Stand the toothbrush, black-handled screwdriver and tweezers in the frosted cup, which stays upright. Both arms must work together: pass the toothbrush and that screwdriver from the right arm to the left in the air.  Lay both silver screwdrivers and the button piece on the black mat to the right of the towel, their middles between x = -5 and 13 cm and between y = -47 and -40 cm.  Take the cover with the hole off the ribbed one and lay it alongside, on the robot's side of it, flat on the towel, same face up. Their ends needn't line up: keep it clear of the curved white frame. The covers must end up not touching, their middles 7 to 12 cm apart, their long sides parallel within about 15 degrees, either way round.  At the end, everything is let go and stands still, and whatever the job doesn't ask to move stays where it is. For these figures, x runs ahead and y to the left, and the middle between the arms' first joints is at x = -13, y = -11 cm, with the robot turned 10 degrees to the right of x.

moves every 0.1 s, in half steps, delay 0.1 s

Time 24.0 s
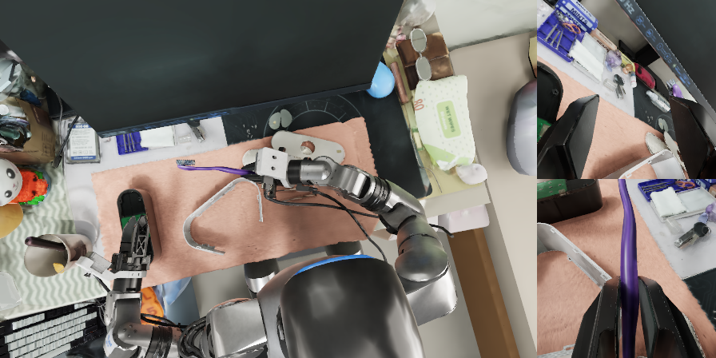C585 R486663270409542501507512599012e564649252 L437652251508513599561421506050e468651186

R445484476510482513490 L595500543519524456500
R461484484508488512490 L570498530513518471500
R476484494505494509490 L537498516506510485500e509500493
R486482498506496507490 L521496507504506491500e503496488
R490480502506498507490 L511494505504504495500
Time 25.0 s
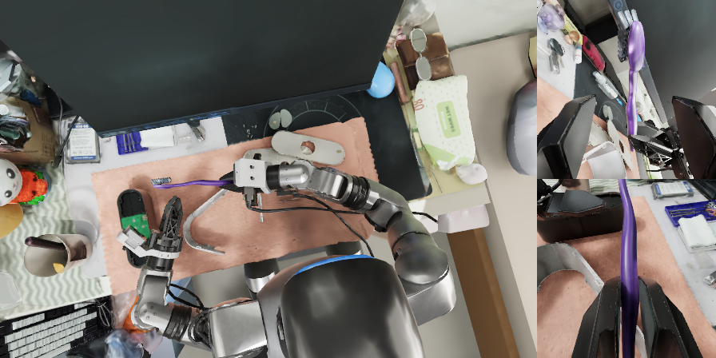C585 R476662266407536493496509599012e557649253 L453653259522499597538408491053e474656191

R497494501
hold
hold
hold
hold
L509498525502500501487
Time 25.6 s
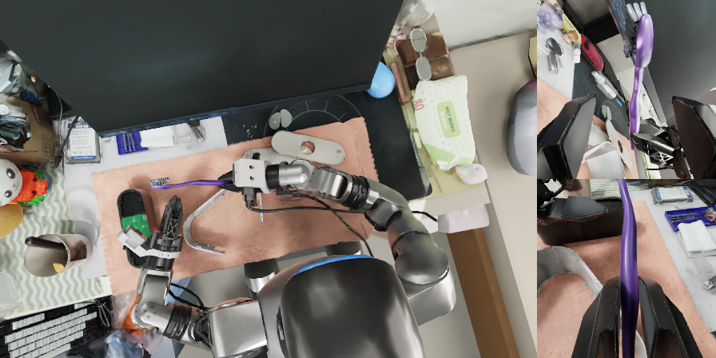C585 R476661266407535492495508600012e557649254 L453653259522499597537408490053e474656192

L516498550502500501487
L517500557499500502482
L517500551497502501488
L511502531497502501464e495502511
L507502514497502501469e496498498
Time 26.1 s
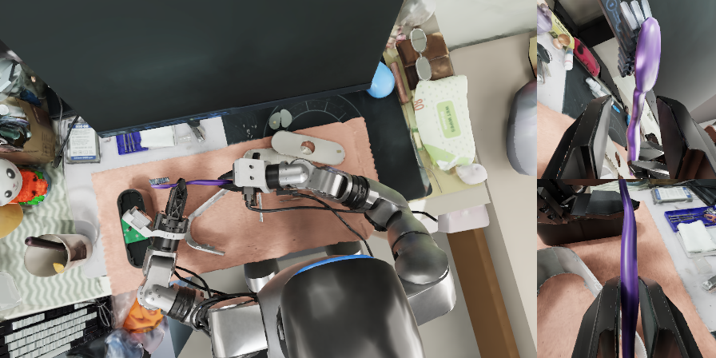C585 R476661266407535493495508600012e557649254 L456652269523497597537408489023e475659198

L503502503497500501484
L501500503499500502493
L502500501499500502493
L502500501499500502493
hold
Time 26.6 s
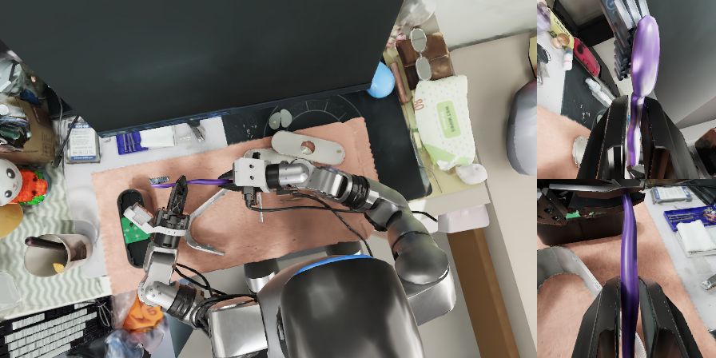C585 R476661266407535493495508600012e557649254 L456652270523498597537408490008e474659198

hold
hold
hold
R501500498500500500523
R501500498500500500523
R501502498500500500517
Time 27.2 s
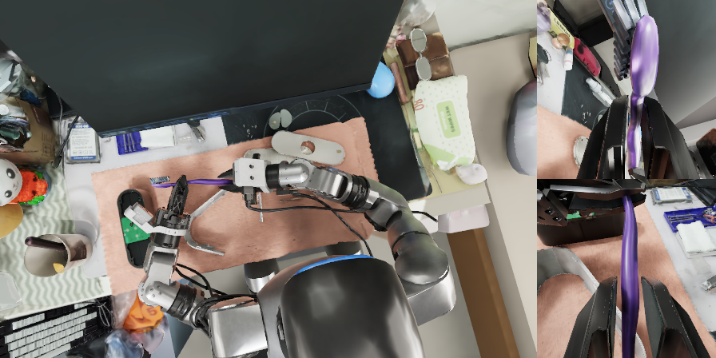C585 R476660266407535493495508600024e557649254 L456652270523499597538408490008e475659198

hold
hold
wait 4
R521494502
R542486505
R556484502501498494500 L485498478500498504493
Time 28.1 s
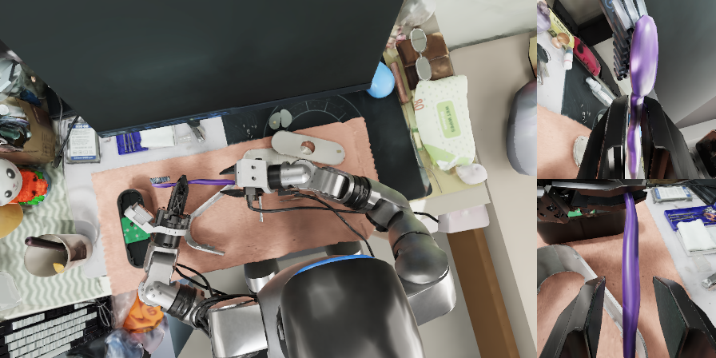C585 R478661266407536493496508600034e559649254 L456652270523499597538408490008e474658197

R557486498500496489500 L473494456499496508493
R562510496500492474488 L435476444493486527493
R570528495499490462488 L406456445488478543493
R581542493500490448488 L385438444485470555493
R589548490504490441494 L377438441482466558493
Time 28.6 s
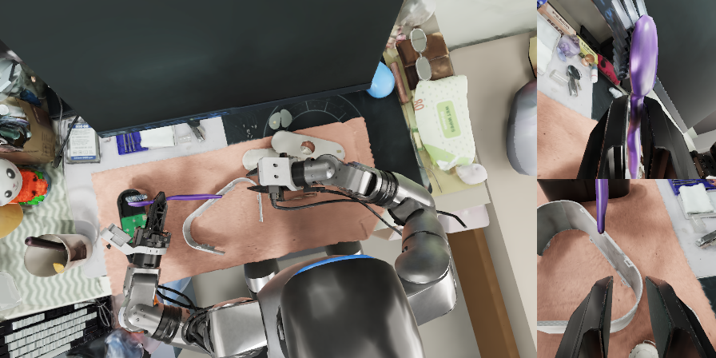C585 R492663267415552490493507599021e568645256 L444648260513508599555416499008e468653190

R592550487507494438500 L372434439478460558493
R594552484507496438500 L366436436475454559493
R578554485507498449500 L369434435473450558493
R565558491507500457500 L371434434470448559493
R539550495505500474500 L376432434468446556493
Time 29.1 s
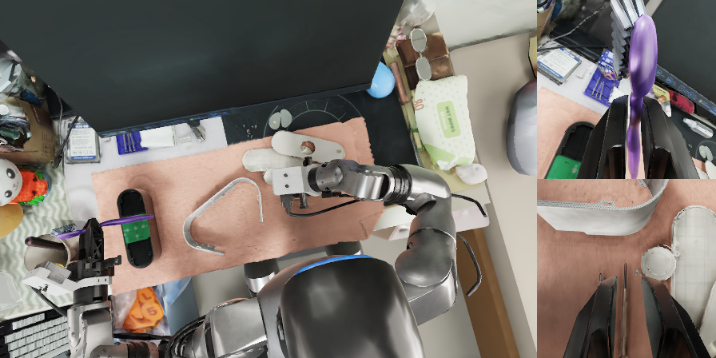C585 R510673263445583490490506599017e571639261 L418634248478526594581451533008e458640184

R521538502504502486500 L380432434467444553493
R509524504502502494500 L372436433471448547493
R504510506 L362442430474452541493
R503504508 L365458438483464530493
R505502509 L375474447490476519493
